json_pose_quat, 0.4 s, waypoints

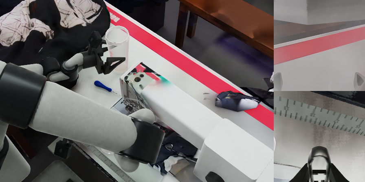R 236 -33 51, 33 11 -94, -32 95 0, 18. L 504 68 100, 90 -40 -16, -40 -92 0, 69. Camera -10 -506 1034, 39 37 -84, 67 -74 -1
{"right": {"position": [0.236, -0.033, 0.051], "rotation": [0.172, -0.161, 0.971, 0.031], "gripper": 0.018}, "left": {"position": [0.504, 0.068, 0.100], "rotation": [0.135, 0.746, -0.155, 0.634], "gripper": 0.069}}

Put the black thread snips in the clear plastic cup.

{"right": {"position": [0.235, -0.036, 0.052], "rotation": [0.169, -0.160, 0.972, 0.027], "gripper": 0.010}, "left": {"position": [0.505, 0.069, 0.133], "rotation": [0.124, 0.744, -0.163, 0.636], "gripper": 0.067}}
